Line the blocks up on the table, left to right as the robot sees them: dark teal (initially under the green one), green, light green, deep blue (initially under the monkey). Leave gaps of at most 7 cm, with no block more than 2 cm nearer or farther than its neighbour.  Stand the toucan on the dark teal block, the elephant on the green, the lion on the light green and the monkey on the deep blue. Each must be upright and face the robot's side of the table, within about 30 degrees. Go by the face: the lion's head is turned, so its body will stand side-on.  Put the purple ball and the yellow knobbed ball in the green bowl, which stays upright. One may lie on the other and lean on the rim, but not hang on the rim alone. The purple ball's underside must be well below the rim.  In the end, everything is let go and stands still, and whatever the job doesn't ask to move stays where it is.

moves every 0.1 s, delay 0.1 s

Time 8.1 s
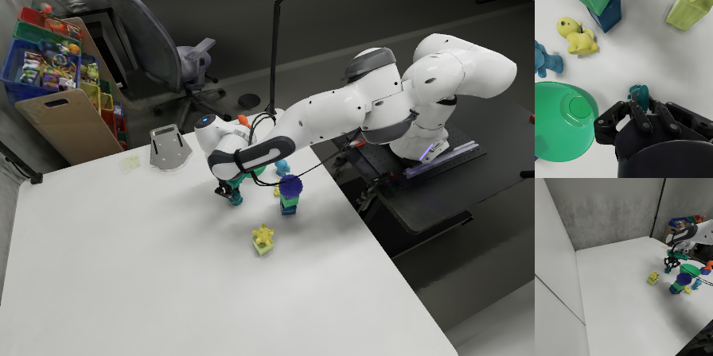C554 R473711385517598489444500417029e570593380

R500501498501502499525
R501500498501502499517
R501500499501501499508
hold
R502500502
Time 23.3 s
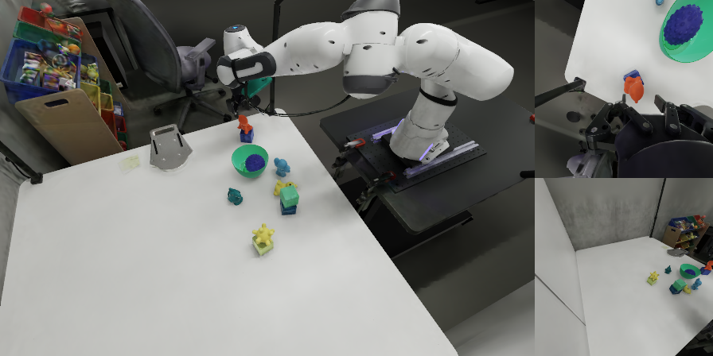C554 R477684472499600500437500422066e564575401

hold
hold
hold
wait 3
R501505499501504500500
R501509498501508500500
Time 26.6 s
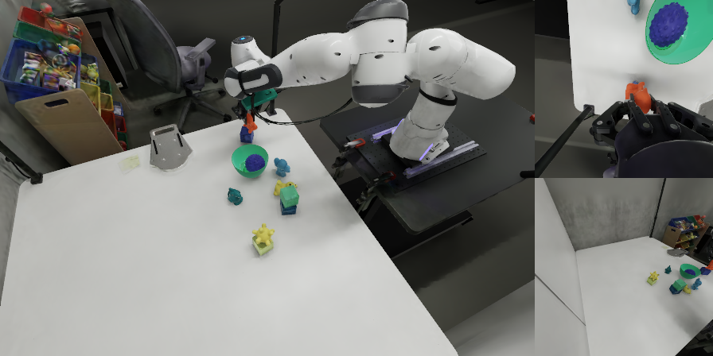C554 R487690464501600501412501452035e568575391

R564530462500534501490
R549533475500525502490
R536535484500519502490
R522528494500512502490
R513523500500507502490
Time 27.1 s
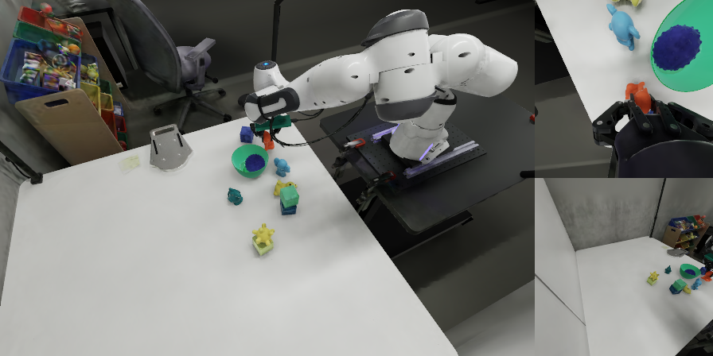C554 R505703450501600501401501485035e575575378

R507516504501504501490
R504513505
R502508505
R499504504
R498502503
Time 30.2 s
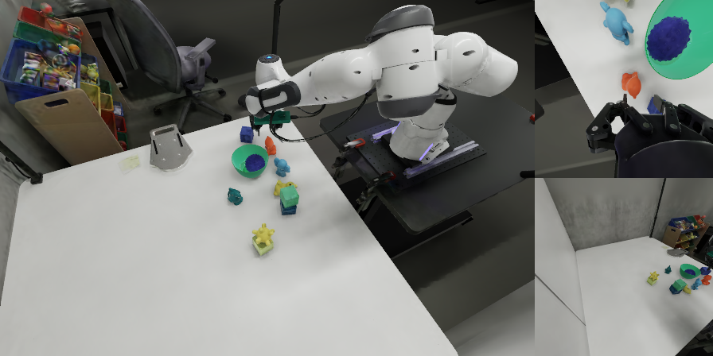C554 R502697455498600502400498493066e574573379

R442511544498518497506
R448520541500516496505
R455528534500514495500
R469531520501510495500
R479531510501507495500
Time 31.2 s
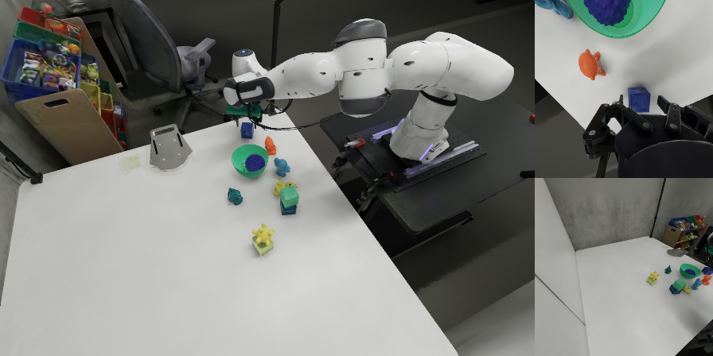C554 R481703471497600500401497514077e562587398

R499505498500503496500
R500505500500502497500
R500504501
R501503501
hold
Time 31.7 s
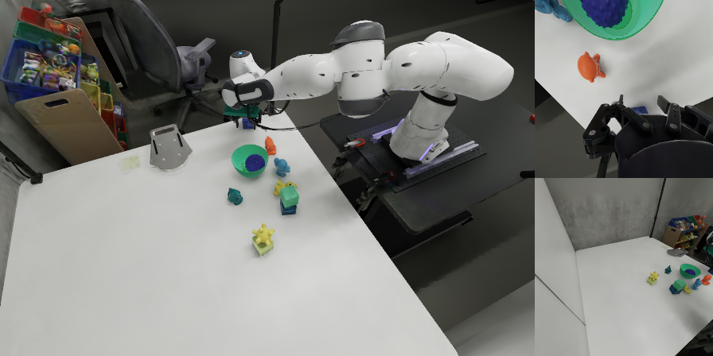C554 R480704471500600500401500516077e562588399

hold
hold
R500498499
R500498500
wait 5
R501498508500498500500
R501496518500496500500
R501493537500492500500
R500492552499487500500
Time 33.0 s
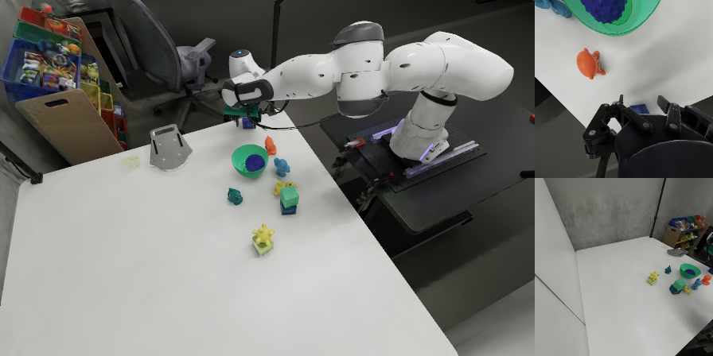C554 R481704474501600501401500515077e561589400

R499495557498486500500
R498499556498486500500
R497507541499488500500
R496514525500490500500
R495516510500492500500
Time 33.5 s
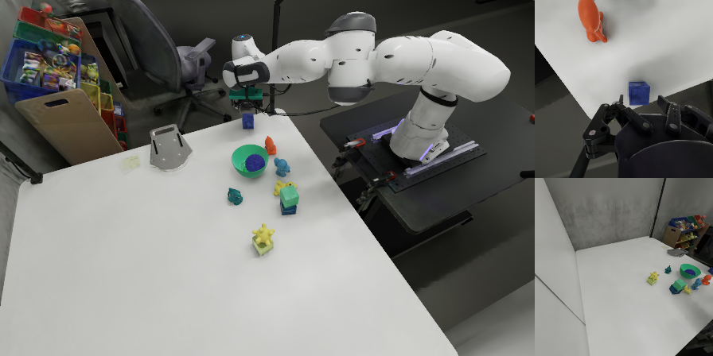C554 R482701493500600500400500504077e559589412

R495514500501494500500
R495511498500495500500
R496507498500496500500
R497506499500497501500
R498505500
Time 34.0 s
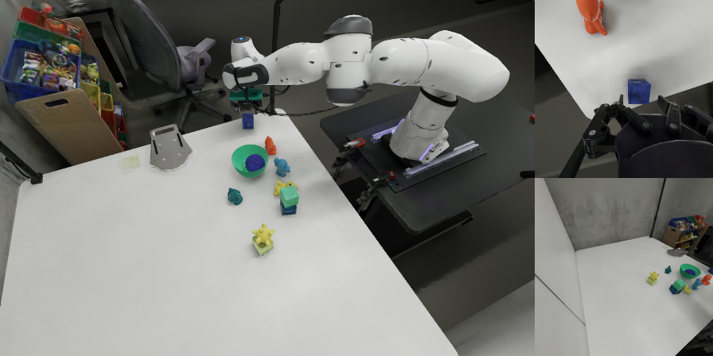C554 R481703494501600500400501500077e558592415

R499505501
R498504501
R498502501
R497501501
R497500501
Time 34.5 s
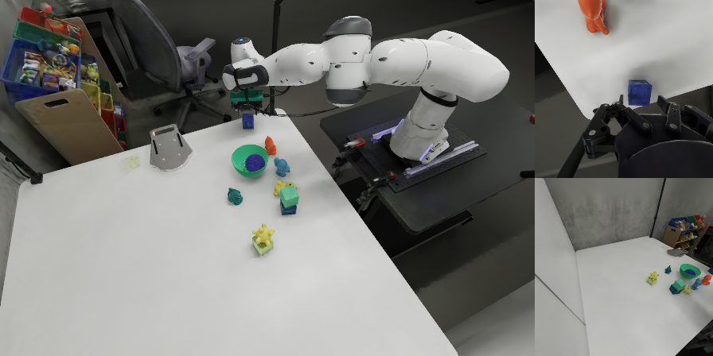C554 R481704494501600500400501498077e558593415

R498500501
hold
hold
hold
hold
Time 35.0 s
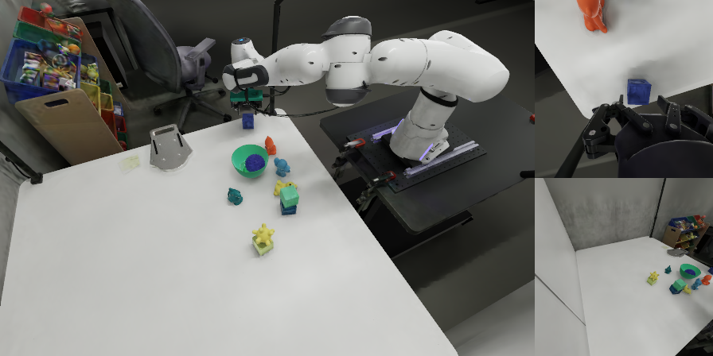C554 R481704494501600500400501498077e558593415

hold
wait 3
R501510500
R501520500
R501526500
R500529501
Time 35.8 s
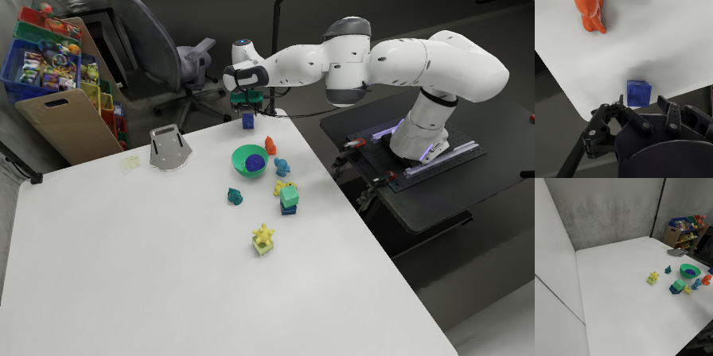C554 R481707494500600499400500499077e558594416

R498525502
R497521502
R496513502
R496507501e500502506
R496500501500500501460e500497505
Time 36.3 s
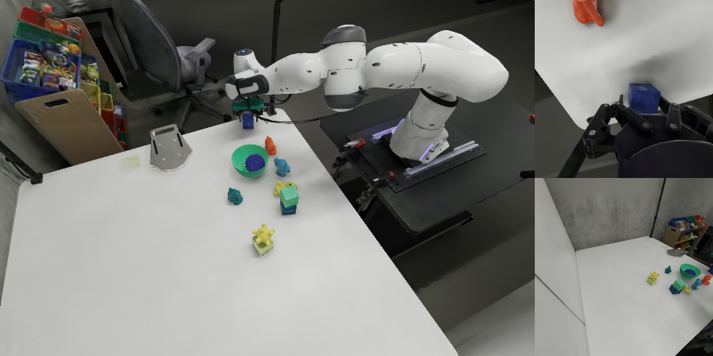C554 R482715494500600500400500498077e558599417

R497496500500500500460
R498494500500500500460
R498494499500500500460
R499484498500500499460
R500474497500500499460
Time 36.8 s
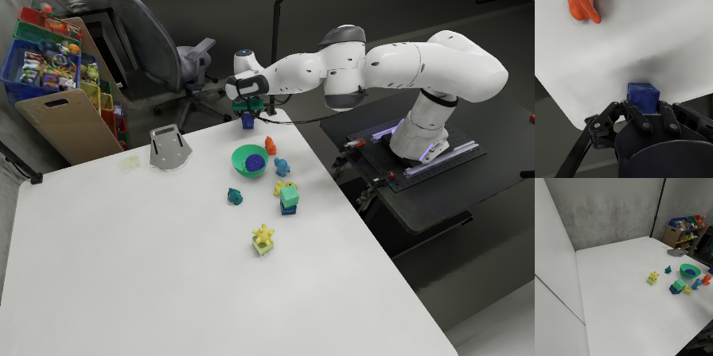C554 R481716495499600500400499498048e558598418

R502456486500499499460
R504439474500498498460
R510434451499496497490
R516435430498495497490
R521447415498494496490
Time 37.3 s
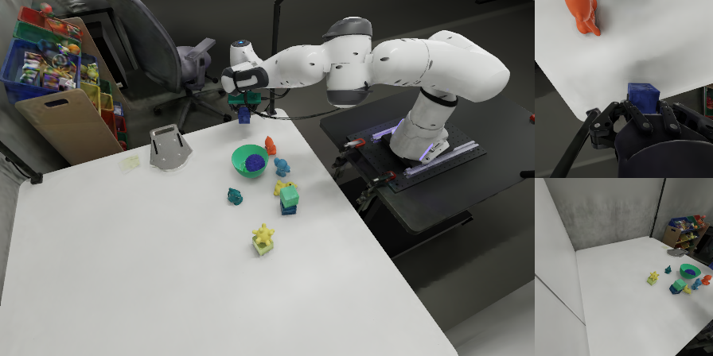C554 R476702489497600502400497496048e559591411

R526457408499493496490
R529468407499493496490
R529474410499493496490
R528478414500494497490
R526480416501495497490
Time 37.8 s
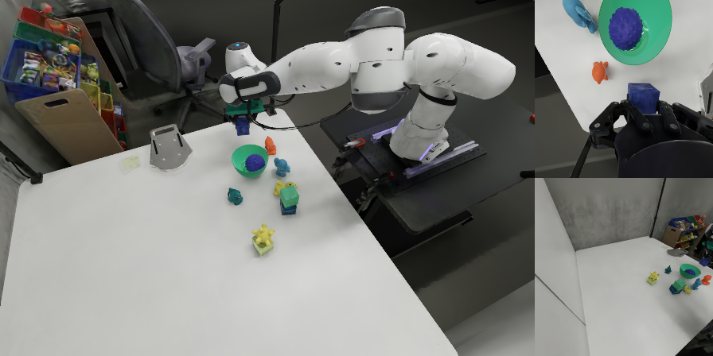C554 R478690455497600500401497484048e568578389

R524482417501496497490
R522484417501496497490
R521486418501496498490
R520488419502496498490
R519491419502496498490
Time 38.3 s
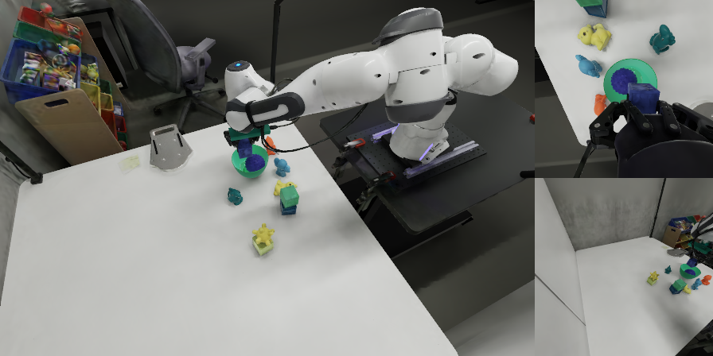C554 R482688421498600499404498474048e580572373

R518495419502496498490
R517500419501496499490
R516504420501496499490
R514512422501497499490
R511518423502497499490
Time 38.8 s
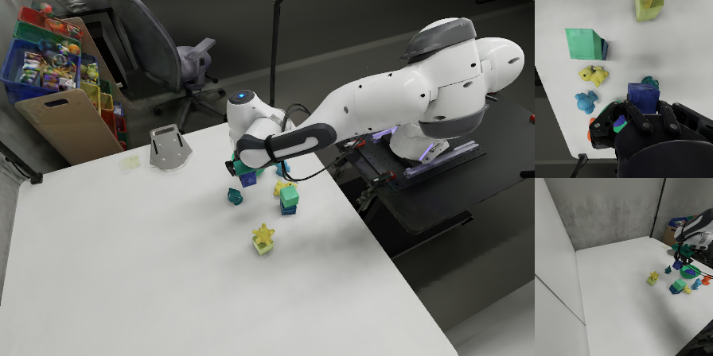C554 R486690388499600500407498464048e591572362

R507530433502497499490
R504541444503497499490
R500548465504499499490
R497551481505501499490
R495543493504502500490
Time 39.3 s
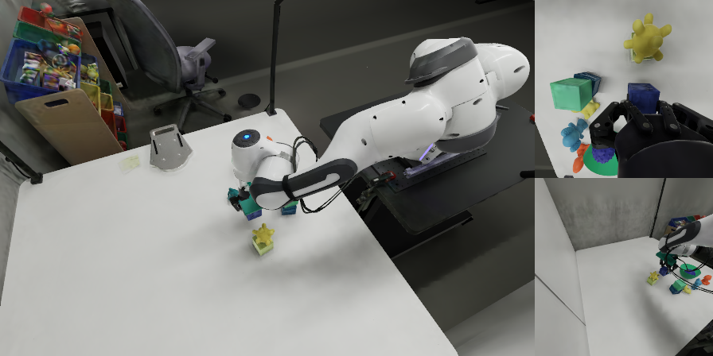C554 R491702363500600499409499458048e594578357

R493534499502503500490
R492523501501503500490
R493515500500503500490
R494508498500503500490
R495503497500503501490
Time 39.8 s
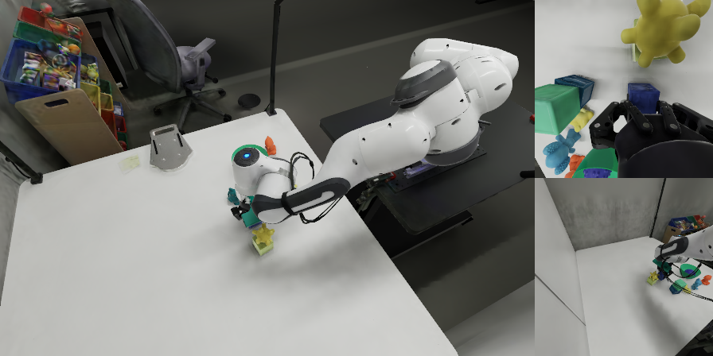C554 R490714363500600501410501457048e592587357

R496501497500503501490
R497500498500503500490
R498500498501503500526
R498500499501503500526
R499500499501503500526
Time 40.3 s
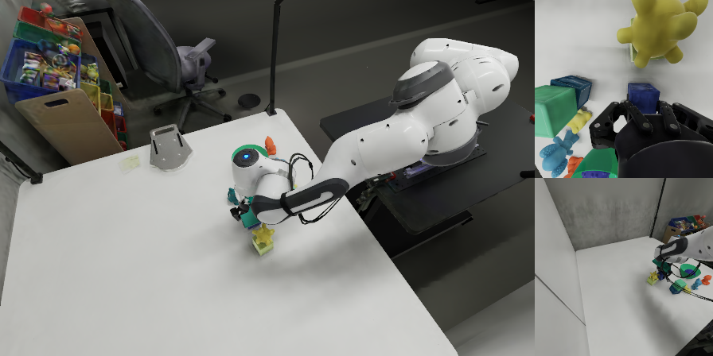C554 R489714362500600501409500458052e591587357

R499500501501502500519
R500500502501501500511
R500500502
hold
hold
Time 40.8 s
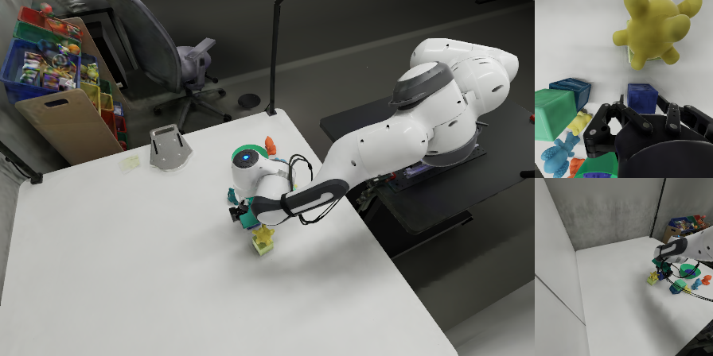C554 R489715362499600501408500460075e591588357

hold
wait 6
R501490500
R501480500
R504464500
R510451499
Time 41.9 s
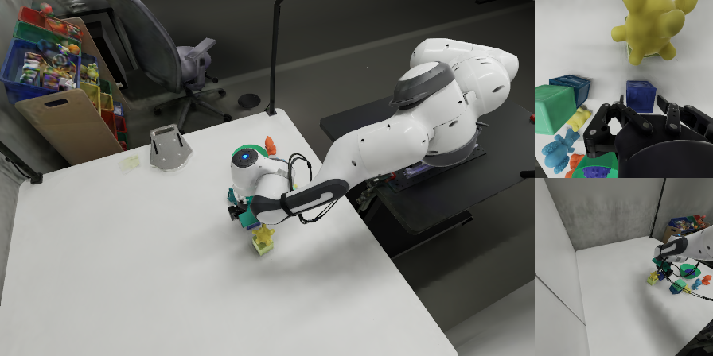C554 R487712363498600503409499459075e592586357

R531442505498502498500
R551437512496503497500
R573442520496505496500
R589449525495505496500
R595462526494504495500
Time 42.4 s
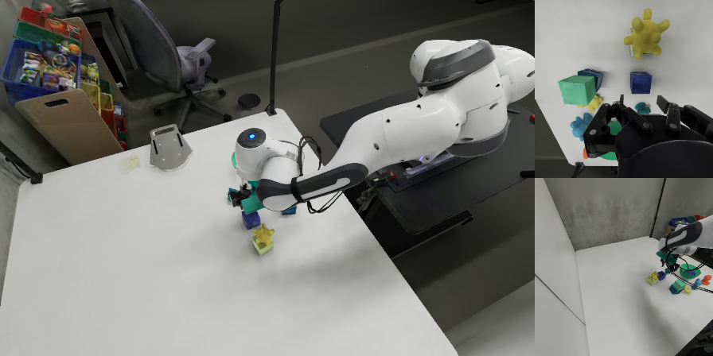C554 R493694367496600505407498463075e601575354

R594472527494502496500
R581490523494501497500
R568504519494500498500
R548512511494500499500
R531516505494499500500
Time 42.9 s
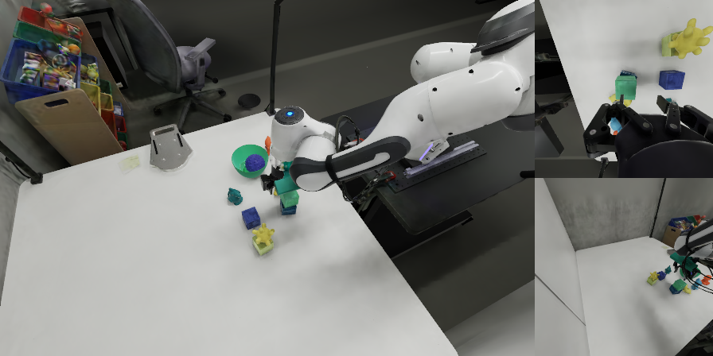C554 R518688377499600505405501467075e616559354

R519512500495499500500
R512506497495499500500
R508502496495499500500
R506500497495499501500
R506500497495499501500
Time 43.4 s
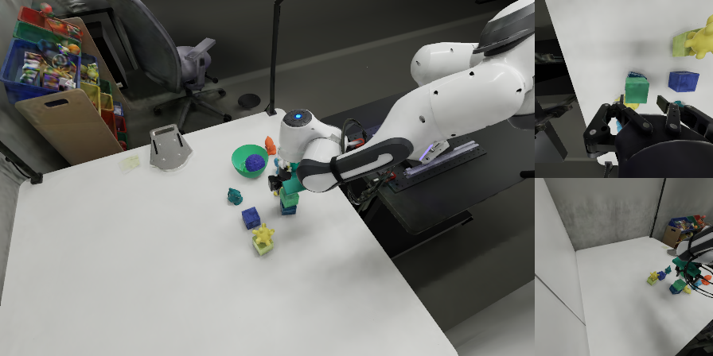C554 R522691378500600505405502468075e617558354

R506500497495499501500
R507500497495499500500
R506499497496499500500
R504498497497499500500
R502498498
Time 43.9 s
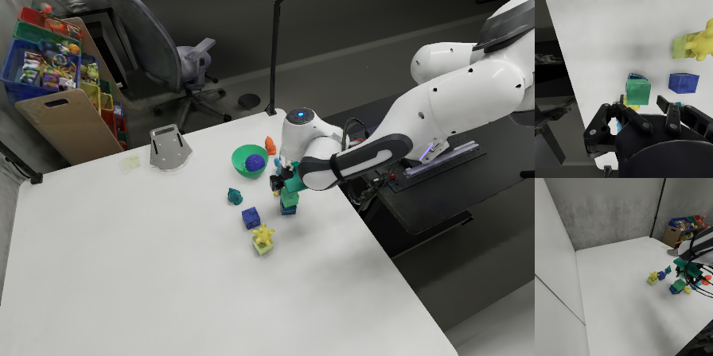C554 R524692378499600501406500467075e617557355

hold
hold
hold
R499502502
R499502502
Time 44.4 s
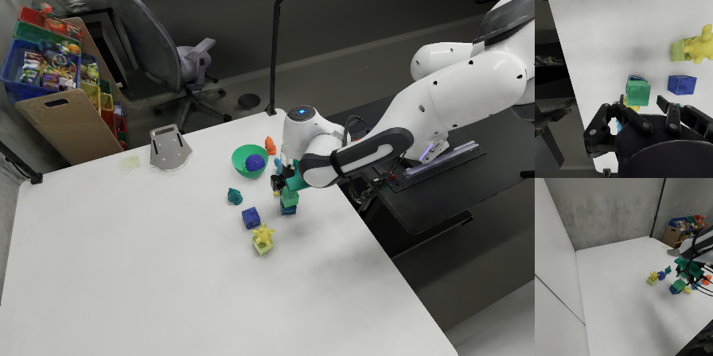C554 R524691377500600499406499467075e616555356

R499501502
R498501502
R498501502
R498501502
R498511502
R498521502
R498527501
R496530501
R494527500
R493523499
R493516499
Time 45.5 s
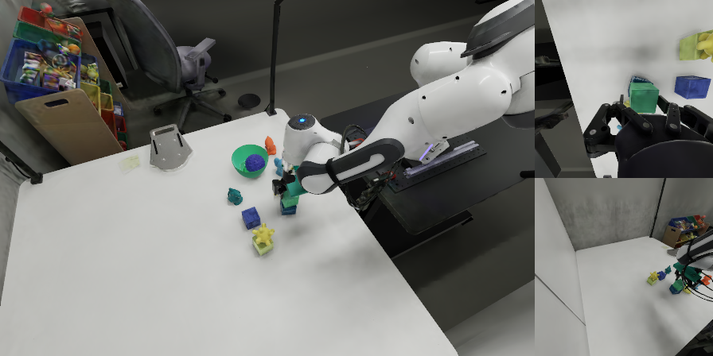C554 R526699378500600499406500467075e614559355

R493509498
R493503498501500500460
R494499497500500500460
R494499498500500500460
R495499498500500500460
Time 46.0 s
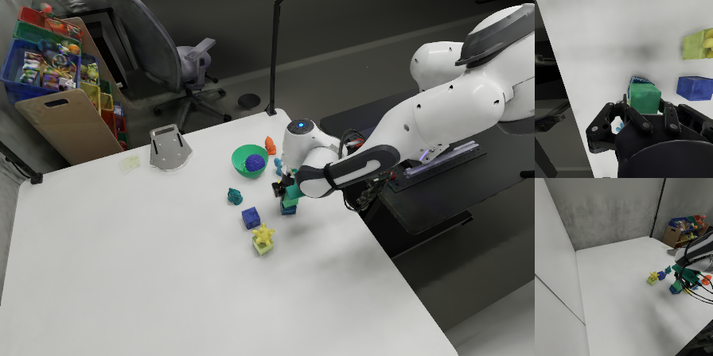C554 R525702378500600500406500467058e613561354

R496489498500500500460
R497479498500500500460
R496459491500500500460
R497442483500499499460
R499436462
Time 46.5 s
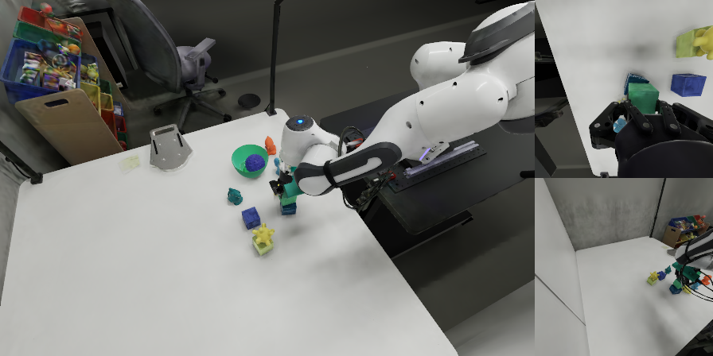C554 R522697378497600501406498466049e614560354

R501437446499500497490
R499451430499500497490
R495465421500500497490
R490482417501499497490
R486493418503499497490
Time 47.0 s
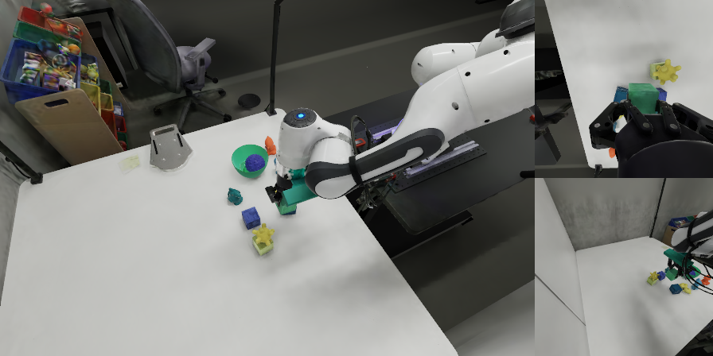C554 R519678356497600498407497463049e622553356

R483509421504499497490
R481523424506499498490
R481544434506500498490
R481560442507500498490
R484572457507500498490
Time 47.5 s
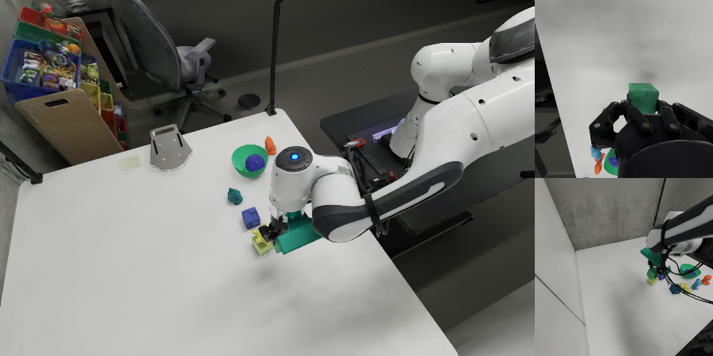C554 R514681325498600496409497459049e620562351

R487578467506501498490
R490573479504501499490
R492564485503502499490
R493549489
R495536490
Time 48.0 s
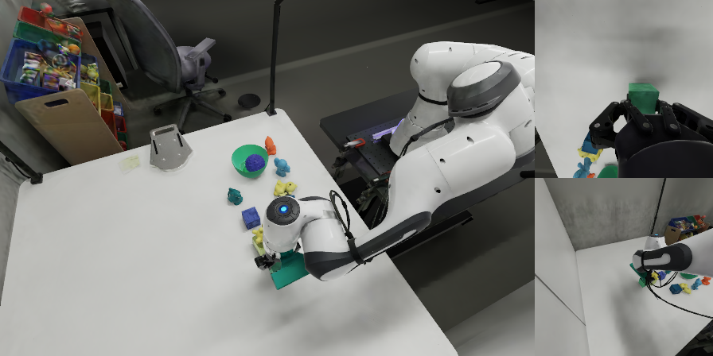C554 R512706317500600500409500458049e612582347

R496525490
R498519491
R499513492
R500509493
R500507494
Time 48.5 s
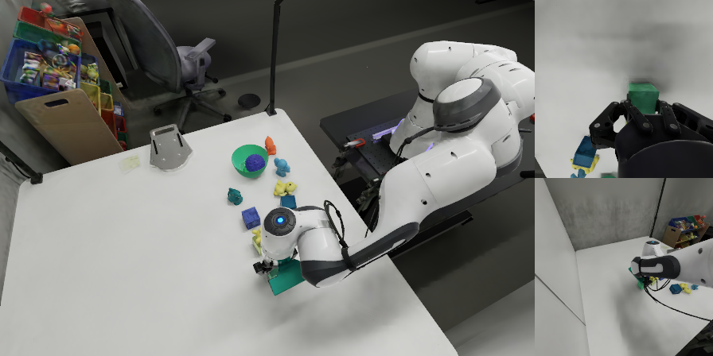C554 R510713316500600501409500458049e609588347

R501506495
R501505495501502500526
R501505496501502500526
R501504498501501500526
R501502500501500500519
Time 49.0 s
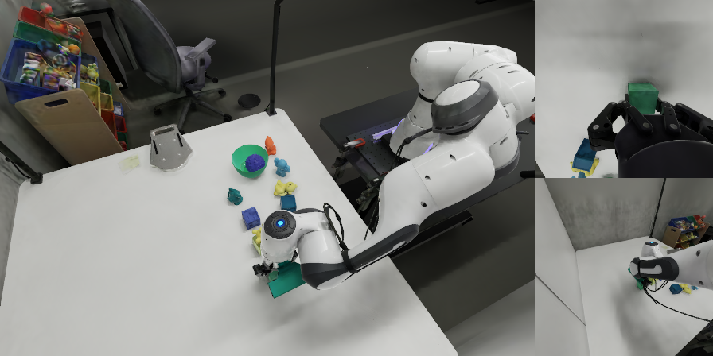C554 R510714315499600501409500459060e609590347

R501501501500500499511
hold
R501498501
R501498501
R501498500
R502498500
R502498500
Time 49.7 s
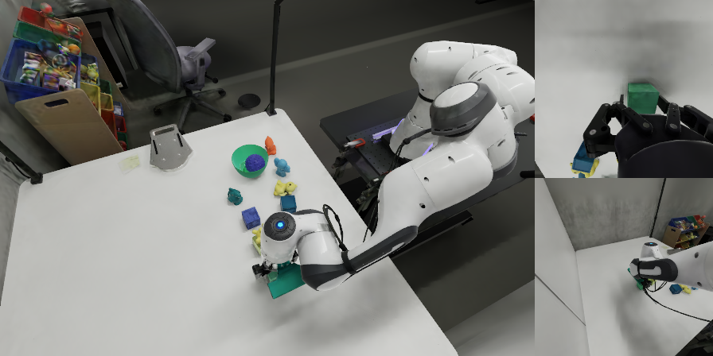C554 R510715315499600501408500460075e608591347

R501498500
R501498500
R501498500
R501498500
R501487500
R501477500
R502459502
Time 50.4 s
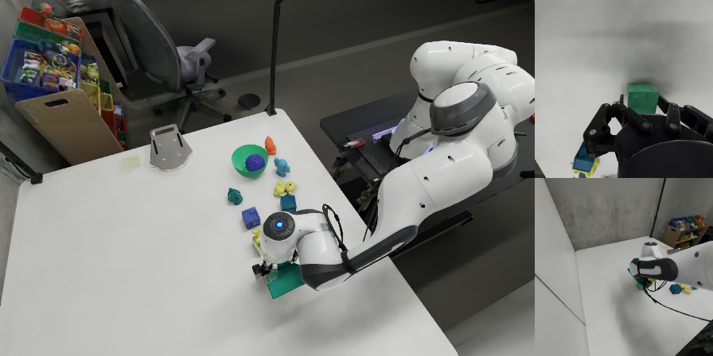C554 R510714315500600501408500460075e609589347

R504445505
R511438522501502500500
R517437539502504500500
R525449563502507499500
R531461580502509498500
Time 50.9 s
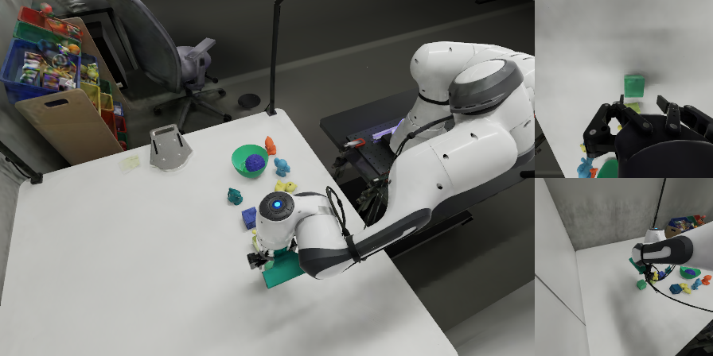C554 R507696318499600500407499464075e612579348

R535476592501510497500
R535486596501511498500
R534496595500511499500
R533503592499511501500
R530514584499510501500
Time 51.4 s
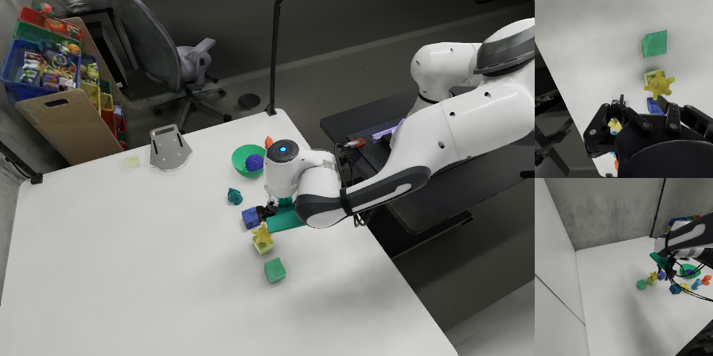C554 R515689350503600502402503479075e617565351

R527523577499509502500
R520531558499506502500
R513537542499504502500
R507533524
R501527514501500503500
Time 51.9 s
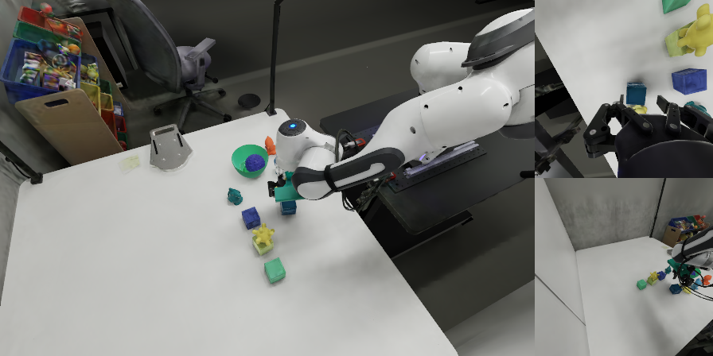C554 R524699373505600499400504491075e614563353

R497517509502499504500
R495510507503498504500
R493505506503498504500
R492503506502498504500
R492502506502498504500
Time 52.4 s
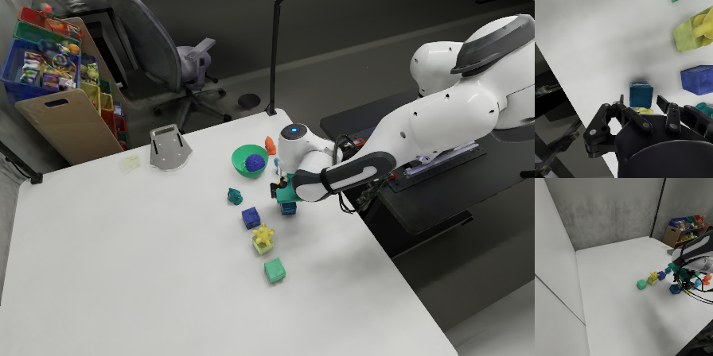C554 R525704375505600499400505493075e611565353

R492502506502498504500
R495503506502498503500
R497503505
R499502503
hold
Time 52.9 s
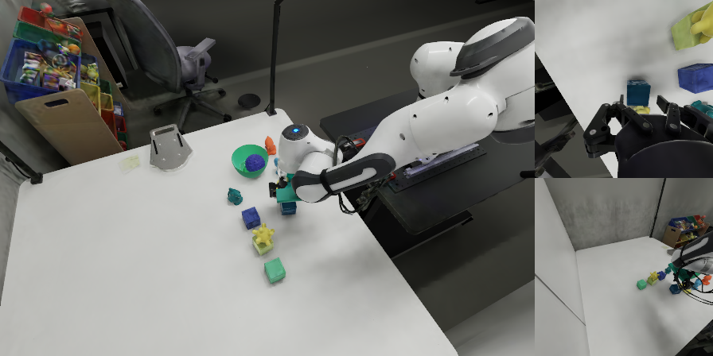C554 R524705376502600500400502491075e611566352

hold
hold
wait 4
R501508499
R501518499499501502500
R501525500
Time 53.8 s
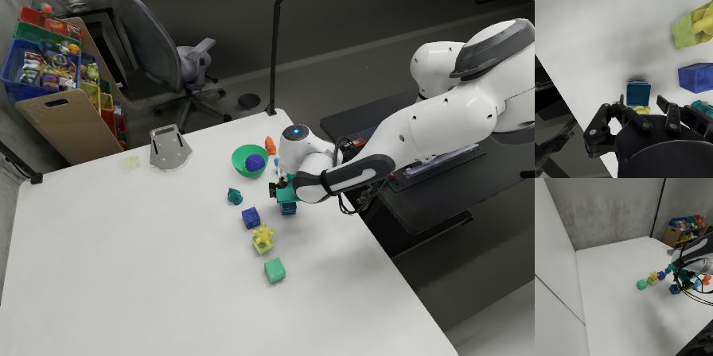C554 R523706376501600500400501491075e611567352

R500529502
R499527503
R497524503
R496516502
R496510502
